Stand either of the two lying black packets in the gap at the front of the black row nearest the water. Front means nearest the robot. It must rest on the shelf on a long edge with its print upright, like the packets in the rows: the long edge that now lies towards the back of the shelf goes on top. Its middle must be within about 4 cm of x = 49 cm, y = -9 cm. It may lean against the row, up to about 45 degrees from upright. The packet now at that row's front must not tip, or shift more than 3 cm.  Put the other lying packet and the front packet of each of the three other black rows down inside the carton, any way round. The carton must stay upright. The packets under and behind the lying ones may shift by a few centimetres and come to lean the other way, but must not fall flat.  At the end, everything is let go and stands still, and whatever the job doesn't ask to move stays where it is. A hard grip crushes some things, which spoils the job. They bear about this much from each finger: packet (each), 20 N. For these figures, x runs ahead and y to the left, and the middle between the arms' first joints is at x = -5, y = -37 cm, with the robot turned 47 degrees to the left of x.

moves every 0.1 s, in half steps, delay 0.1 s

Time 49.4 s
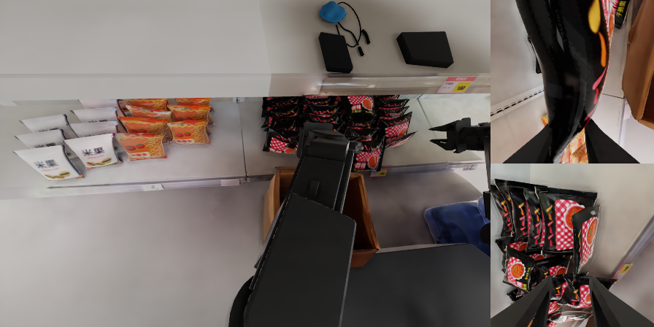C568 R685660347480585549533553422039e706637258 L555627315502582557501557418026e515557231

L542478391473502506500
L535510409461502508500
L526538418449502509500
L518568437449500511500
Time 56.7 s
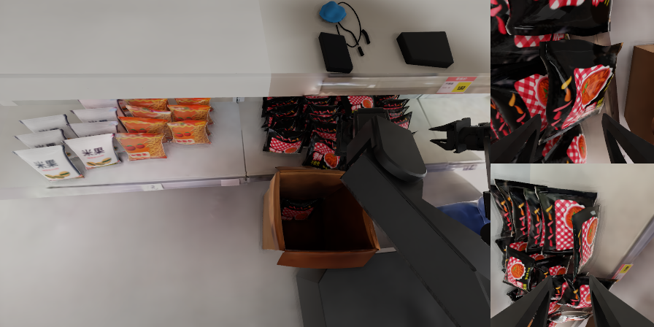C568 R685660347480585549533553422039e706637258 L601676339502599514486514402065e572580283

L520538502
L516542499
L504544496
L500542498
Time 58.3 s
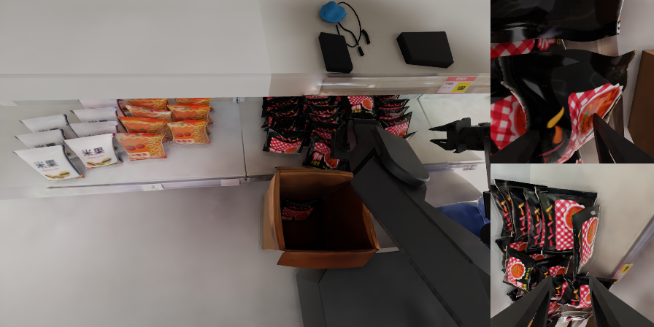C568 R685660347480585549533553422039e706637258 L603688339500599514486514402043e579587283

L509478491500502496493
L503476490500500496493
L499474490500500496493
L499470492500500496493
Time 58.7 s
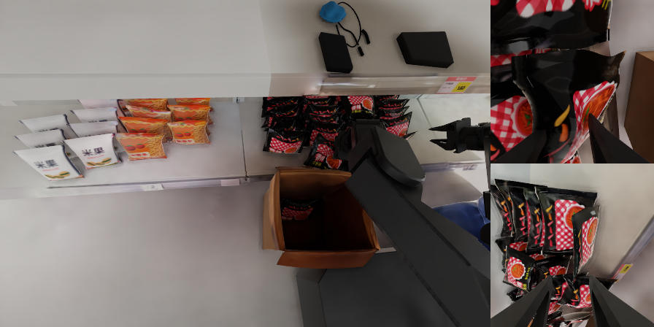C568 R685660347480585549533553422039e706637258 L605685336501599514484514402033e576586283

L496474498500498496493
L499480506502500496493
L499482506502498498493
L497480506502498498493
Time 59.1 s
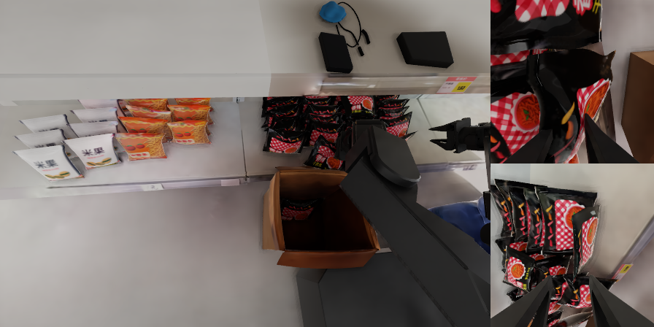C568 R685660347480585549533553422039e706637258 L605683334501599513484513402026e573584282

L497478508502498496493
L493476511502498496495
L495472512504498496507
L495470512508498499500
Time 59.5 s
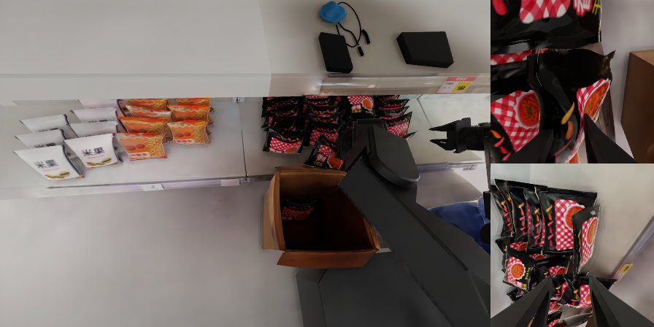C568 R685660347480585549533553422039e706637258 L605681335501599514484514402025e570583282

L499456516516498498500
L501442516520500498500
L502426516524500498500
L506418519528502497500
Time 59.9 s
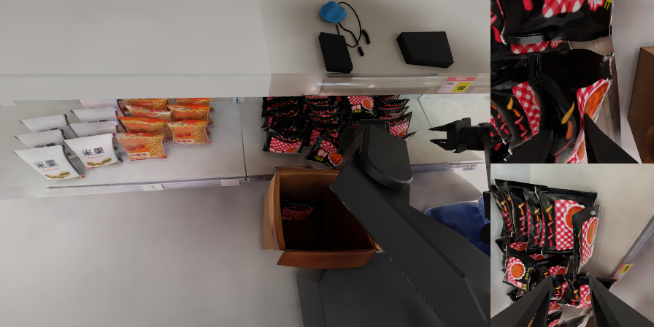C568 R685660347480585549533553422039e706637258 L603673338498596527485527405025e564580280

L511432513522504496500
L505446509518502498500
L503468508510500497500
L500480504
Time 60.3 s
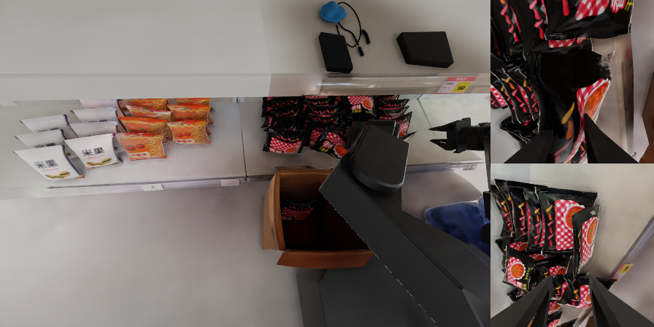C568 R685660347480585549533553422039e706637258 L605665339500592538484538409025e558577278

L495484508
L495484508
L495484508
L495484508
L495488506
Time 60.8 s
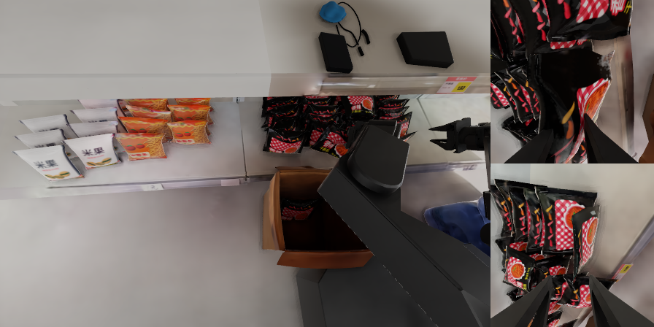C568 R685660347480585549533553422039e706637258 L605663339500592539485539409025e557577278

L498494502
hold
hold
hold
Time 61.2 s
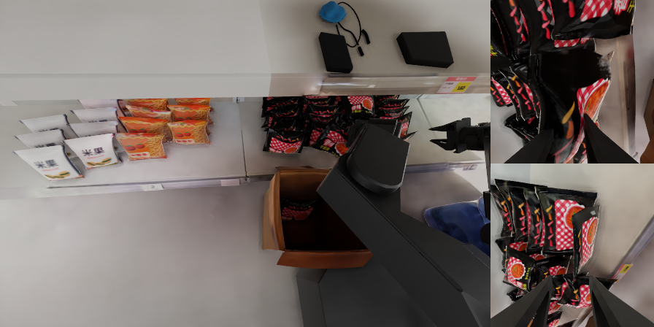C568 R685660347480585549533553422039e706637258 L605663340500592539485539409025e556576277

hold
L496486500504500500500
L492472499506500499500
L486434497513498493500
L478404498521496490500
L479380492525496486500
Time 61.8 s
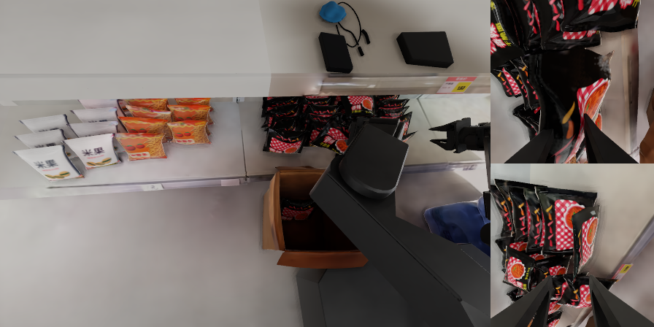C568 R685660347480585549533553422039e706637258 L601651340502588547488547413025e549572273

L481376488525498486500
L487386471523500488500
L482398460521498490500
L477430426515498493500
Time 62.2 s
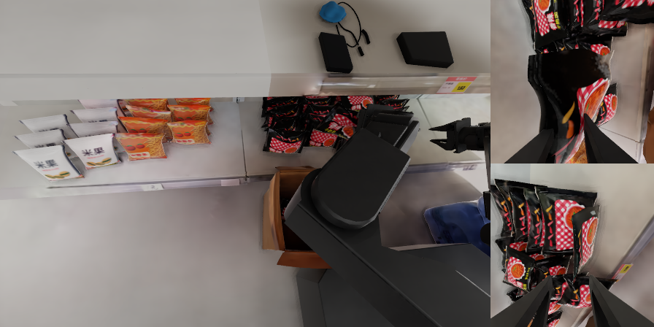C568 R685660347480585549533553422039e706637258 L594628336506578562496562422025e534565261

L469454401510498499500
L469476375506500501500
L470482367506500501500
L473496363498500500500
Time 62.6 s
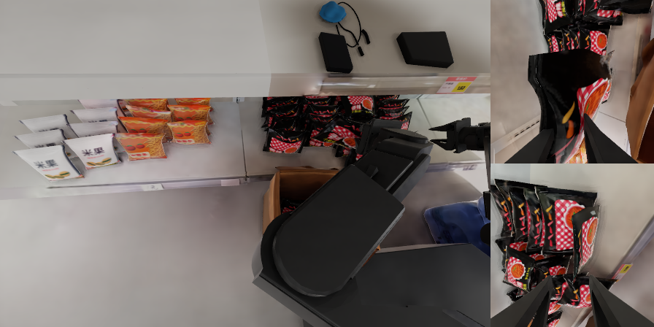C568 R685660347480585549533553422039e706637258 L585619316501573568499568427025e521561244

L472504367492500499506
L477524385476498498500
L476546395462494496500
L476564417452496500500
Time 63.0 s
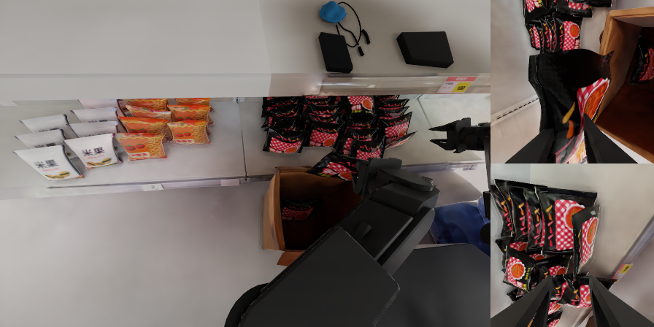C568 R685660347480585549533553422039e706637258 L578621293500581558503558419024e514559229

L473578419438494498500
L469586441442490501500
L464590456450488501500
L473612465458492500500
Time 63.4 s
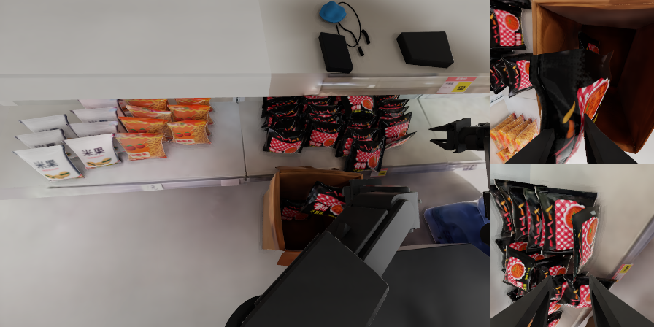C568 R685660347480585549533553422039e706637258 L573635278501598522509522403024e514561229

L488634473466496501500
L496648478470496501500
L498652482474498502500
L494654483476496504500
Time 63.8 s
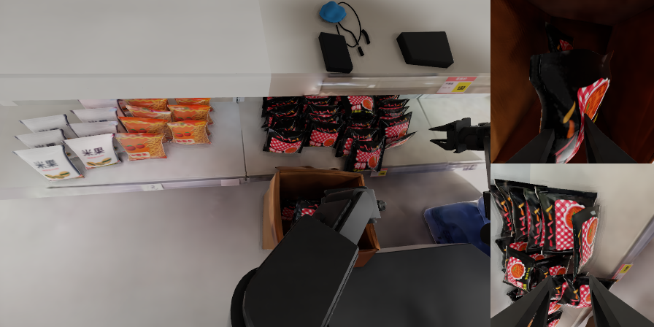C568 R685660347480585549533553422039e706637258 L573660274503600504510503401024e518570237

L493654485478496504500
L492654483478496504500
L490656483478496504500
L489642485482498504500
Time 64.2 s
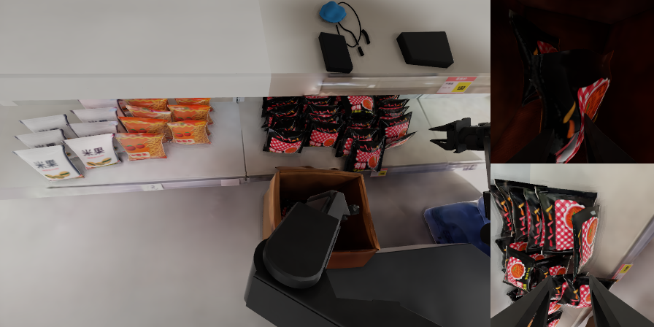C568 R685660347480585549533553422039e706637258 L574688273505599491512491401024e527584247

L487628485485498507500
L487600489491500507500
L489582489493500505500
L493556487
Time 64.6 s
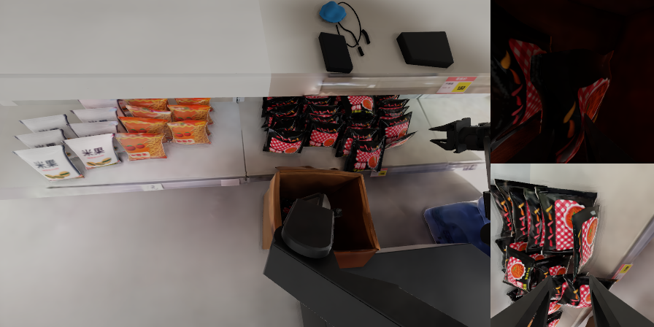C568 R685660347480585549533553422039e706637258 L573707273504599487514486402024e535595253

L493540487495502506500
L497526486
L501518486
L503514486
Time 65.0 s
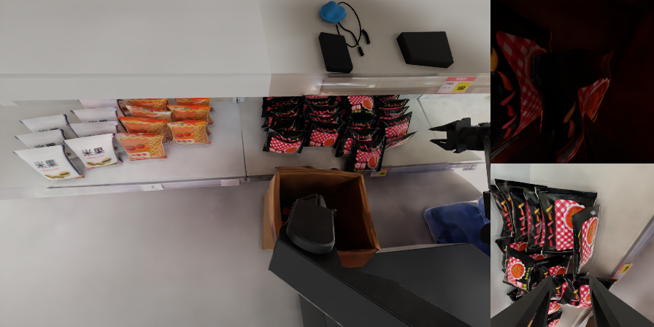C568 R685660347480585549533553422039e706637258 L572710273503599486514486402024e538598254

L503514486
L501514486
L503514486
L503510488
L501506494
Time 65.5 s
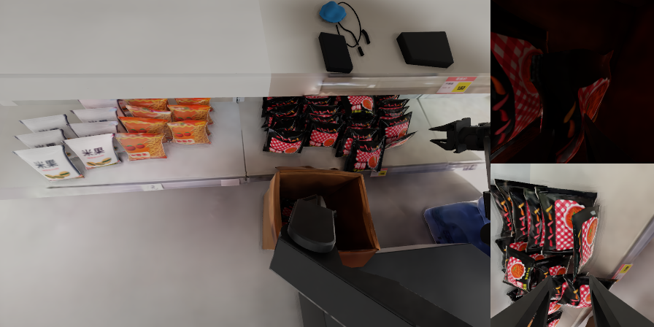C568 R685660347480585549533553422039e706637258 L572712271502599485513485402024e538599254

hold
hold
hold
hold
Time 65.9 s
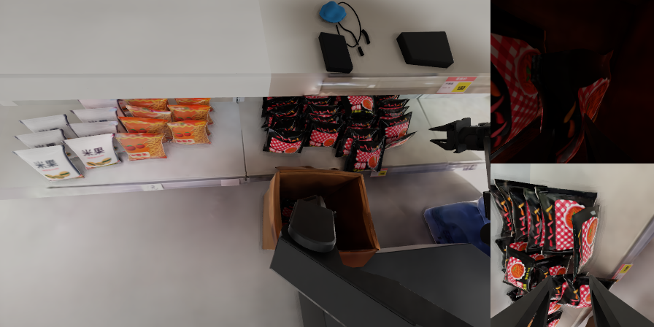C568 R685660347480585549533553422039e706637258 L572712271502599485513485402024e539599255

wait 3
L500498500500500500527
L500496500500500500527
L500494500500500500515
L502494500
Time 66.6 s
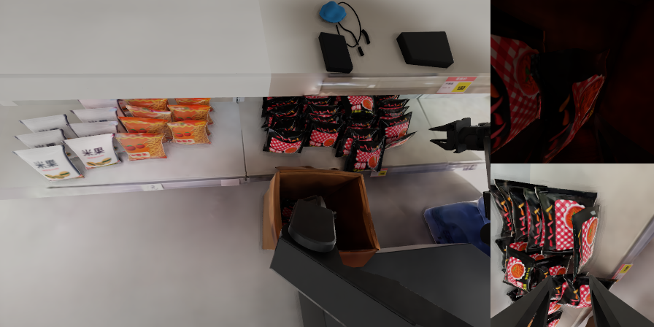C568 R685660347480585549533553422039e706637258 L572712271502599485513484402050e539599255

L500474500
L500456502
L507412507505500494500
L493378515510500497500
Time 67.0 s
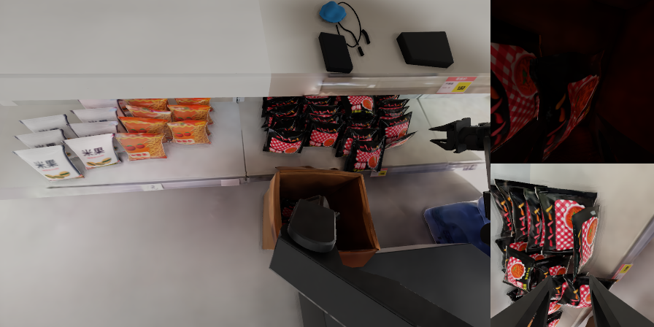C568 R685660347480585549533553422039e706637258 L573706270500599483512483402050e535594253

L493350528518504496500
L505342535525510494500
L513338537527512494500
L509340533525512494500
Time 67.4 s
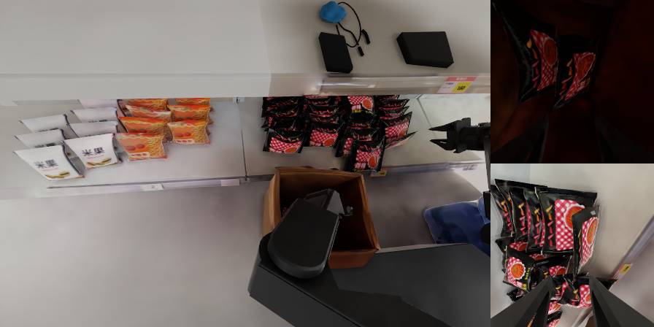C568 R685660347480585549533553422039e706637258 L570678275498600496507496400050e524578246

L515348536527510494500
L518354544530510497500
L551382561535510495527
L575406581541510496527
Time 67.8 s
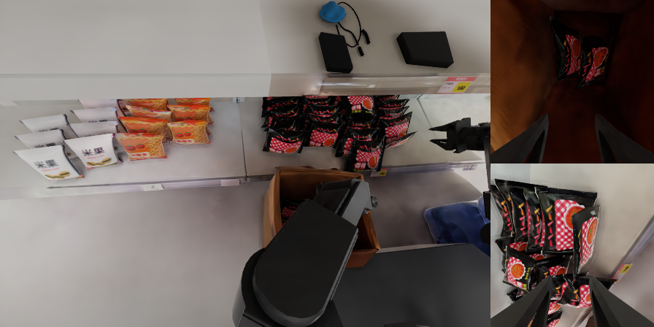C568 R685660347480585549533553422039e706637258 L573652284499599515501515401062e520567242

L594428591543510496514
L617436599543512494500
L617452605535508493500
L607468606527502494500
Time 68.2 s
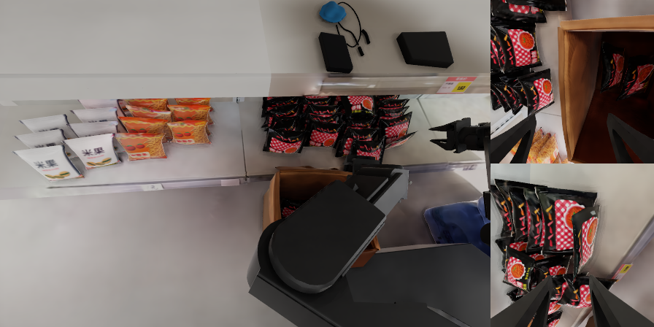C568 R685660347480585549533553422039e706637258 L592642302503592540495540408076e527568253

L591494619518492500500
L583512622510486499500
L583522626506484499500
L579526626504482498500
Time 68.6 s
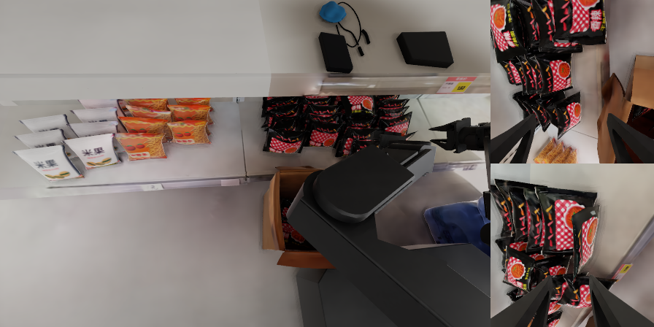C568 R685660347480585549533553422039e706637258 L611644325500588548498548412076e546573270

L573544599494482497500
L567558575488484497500
L561582538478490498500
L557600511470492499500
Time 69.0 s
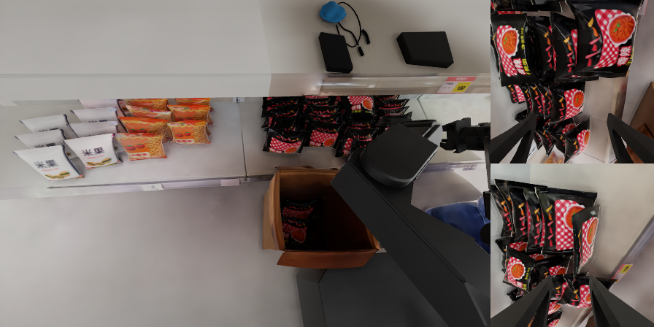C568 R685660347480585549533553422039e706637258 L628656338499592540504540408076e569579282

L550600505472494501500
L544598502474494502500
L524566506482492502500
L505542509490492503500
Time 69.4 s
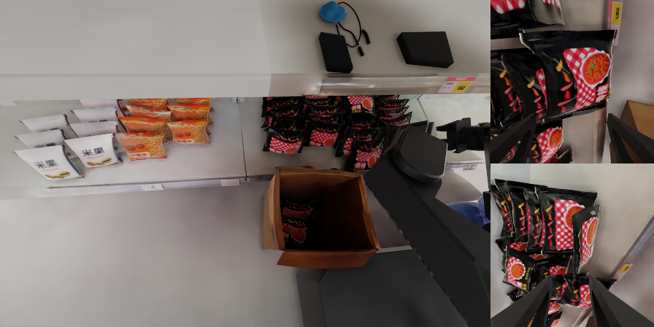C568 R685660347480585549533553422039e706637258 L641674337499598522504522403076e587586285

L493516509496494502500
L485506509498494502500
L496502502
hold
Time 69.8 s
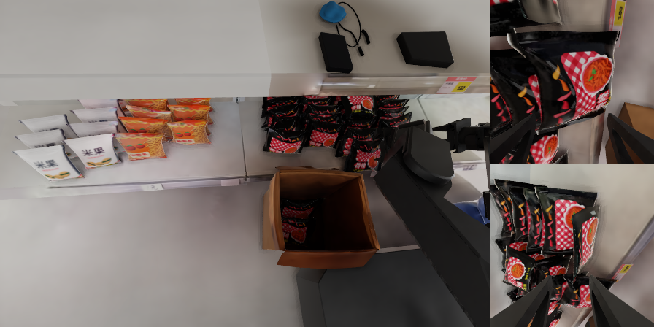C568 R685660347480585549533553422039e706637258 L639676339498598520507520402076e593588285

hold
hold
hold
hold
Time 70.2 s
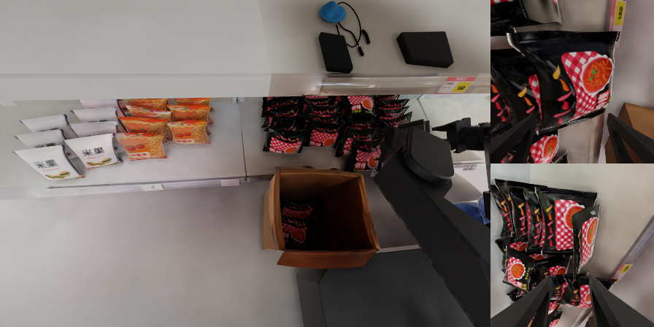C568 R685660347480585549533553422039e706637258 L640676338498598520507520402076e593588285

L502510498
L504522496
L505536494
L500544498500502500500
L496544502
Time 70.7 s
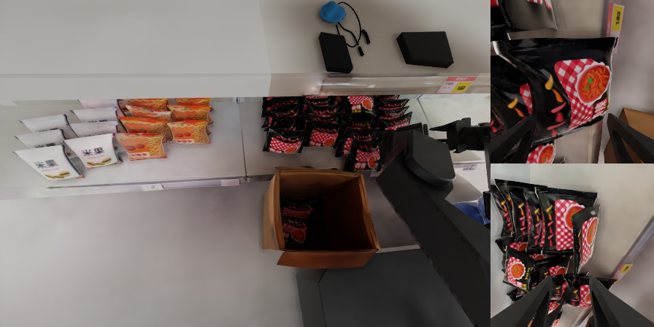C568 R685660347480585549533553422039e706637258 L642682337501598519506519402076e597591284

L489542505
L489534505
L489526505
L490512503502498504495
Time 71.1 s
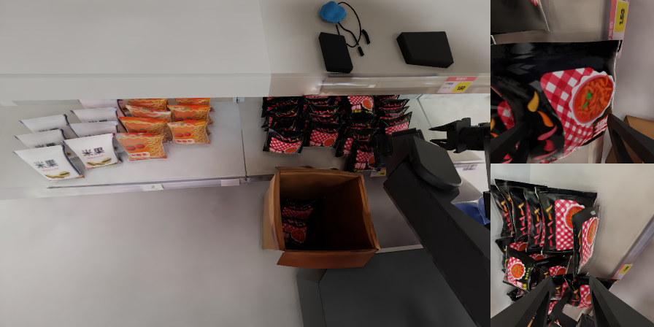C568 R685660347480585549533553422039e706637258 L642689338501598519507519402076e602594283

L490504503502498504495
L496500502500500500493
L496498502500500500493
L496498502502500500493
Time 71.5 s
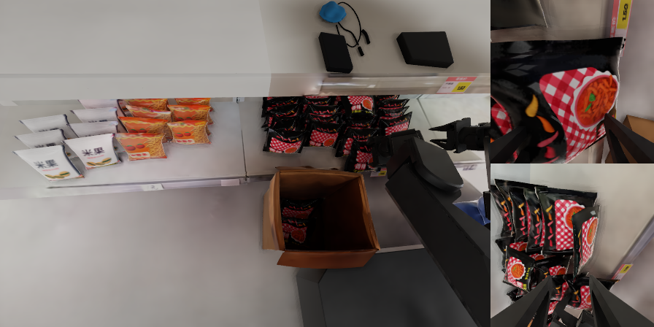C568 R685660347480585549533553422039e706637258 L641690338500598519507519402066e603594283

L496498502502500500493
L498494500500500500493
L504490498500502500493
L502484498500502498493
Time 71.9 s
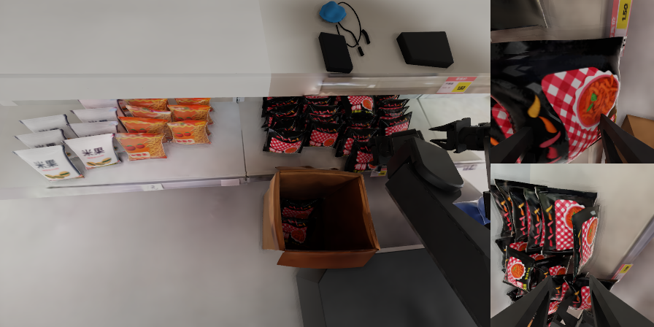C568 R685660347480585549533553422039e706637258 L642689338499598519506519402056e603594283

L500482498500500498493
L498480498500498498493
L496478500500498498493
L496476502502500496493
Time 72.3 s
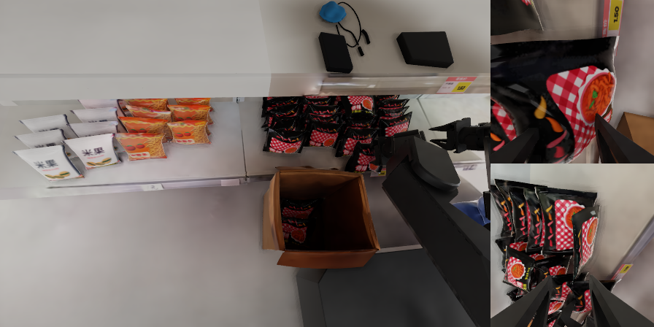C568 R685660347480585549533553422039e706637258 L642687335498598518505518402045e600593283

L495472506502498496493
L495466506502498498493
L497462508502498498493
L499468508502498496493
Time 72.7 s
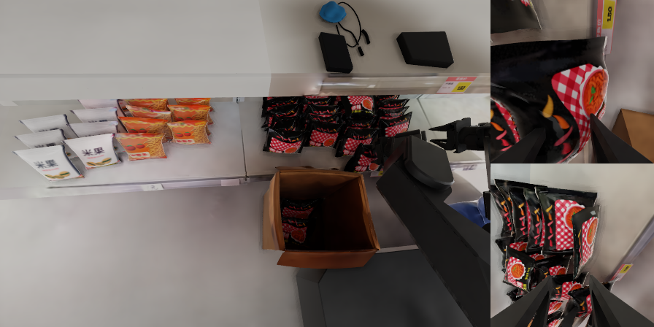C568 R685660347480585549533553422039e706637258 L642684334498598518505518402036e596592284

L499474512502498496493
L495478510502498496493
L493476511502498498495
L491474513504498498495
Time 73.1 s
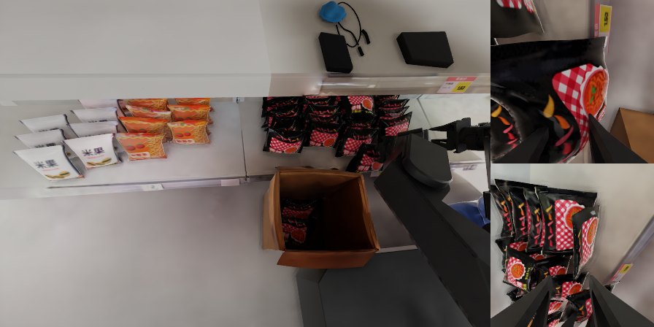C568 R685660347480585549533553422039e706637258 L642682334499598518504518402034e594591284

L493470515508496499507
L491454515514498497500
L491440515516500498500
L488424517520500500500
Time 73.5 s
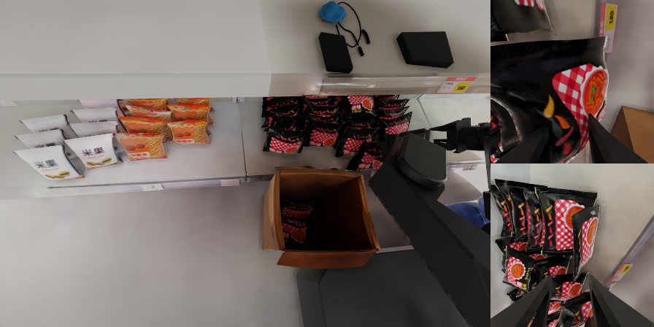C568 R685660347480585549533553422039e706637258 L641677335498597524506525403034e589589284

L492416517524500498500e438478496
L499428510520502496500e448484495
L500446504514502495500
L499464508510502499500
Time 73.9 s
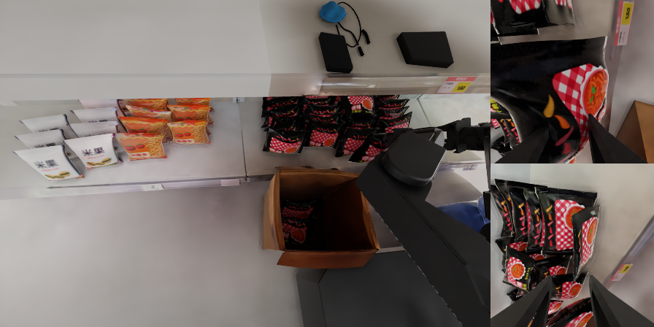C568 R685660347480585549533553422039e706637258 L639666336497593537505537407034e581587284

L497476510
L493482511
L493484511
L493484511
L493484511
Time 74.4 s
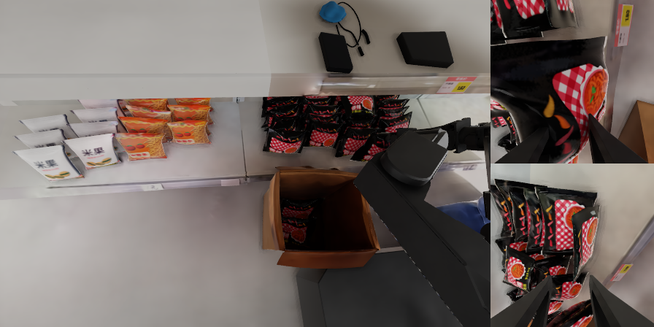C568 R685660347480585549533553422039e706637258 L640665336497593538504538408034e580586284

L493486509
L495492506
hold
hold
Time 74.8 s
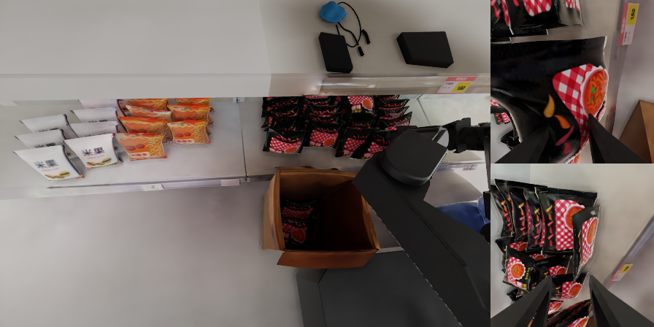C568 R685660347480585549533553422039e706637258 L639663337498592539505539408034e578585283

hold
L492486501502500498500
L486474503506502499500
L463440507514506497500
L453414506520510496500
L443390505525512494500
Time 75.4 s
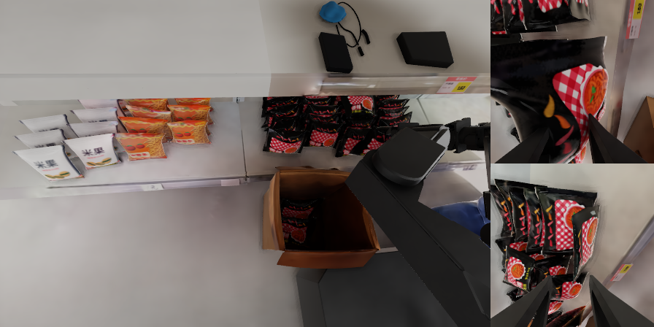C568 R685660347480585549533553422039e706637258 L632653339500588547502547412034e569580281

L446386501527514494500
L445396483523512494500
L441412466514510495500
L432440437502506498500
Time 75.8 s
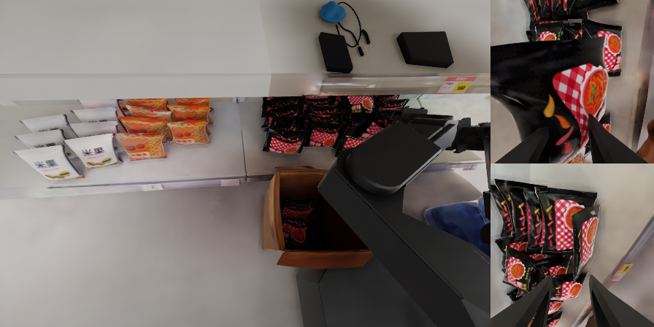C568 R685660347480585549533553422039e706637258 L619632338506579561499561421034e550570273

L423458417494502501500
L419472398488502503500
L418476392486500503500
L417478394486500503500
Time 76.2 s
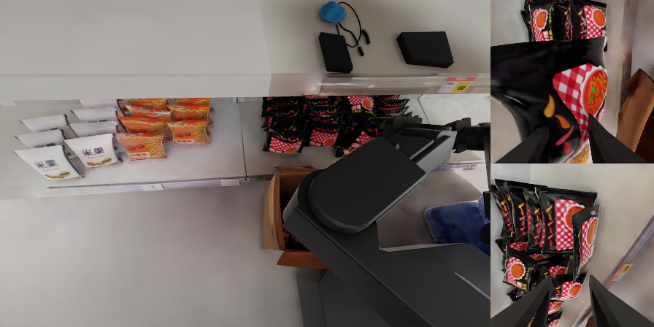C568 R685660347480585549533553422039e706637258 L601625320503583555500555417034e532564259

L420482392486500503500
L424502392480498502500
L430520391472500501500
L436548392464502503500
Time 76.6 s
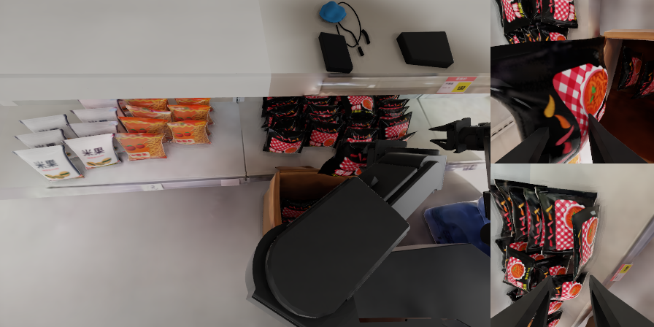C568 R685660347480585549533553422039e706637258 L584624299502590543501543410034e519560242

L438568390456502502500
L444586392454500502500
L443596400456498502500
L457616420460498502500
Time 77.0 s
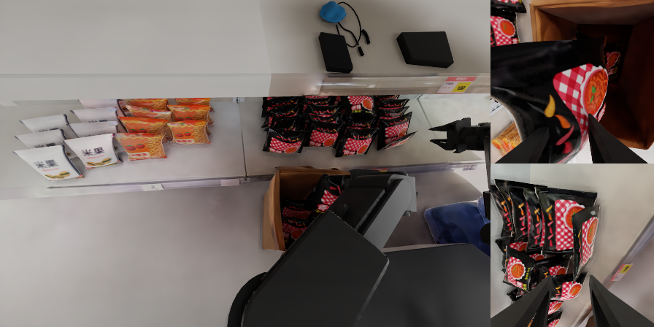C568 R685660347480585549533553422039e706637258 L574637279502599517497517401033e515561233

L465628445466494503500
L479644462472496503500
L494652477476500502500
L504654478476500500500
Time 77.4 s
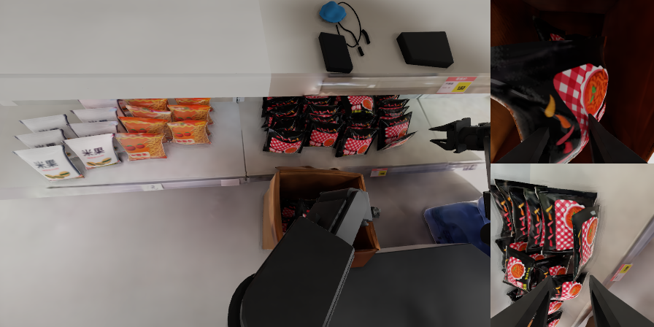C568 R685660347480585549533553422039e706637258 L570662271502600500499500400033e517569236

L496654482478498504500
L492642481481498506500
L492630483486498505500
L493600485490498503500
